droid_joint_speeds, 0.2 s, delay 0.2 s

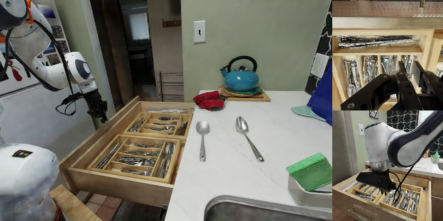R joints 25 1 14 -131 -16 128 118, 419 279 11, 9 -19 -98, 94 34 2, 19. Camera 6 -451 398, 72 55 -43, 57 -82 -8

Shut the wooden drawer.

[0.37, 0.58, -0.01, 0.62, -0.31, -0.39, 0.45, 0.79]
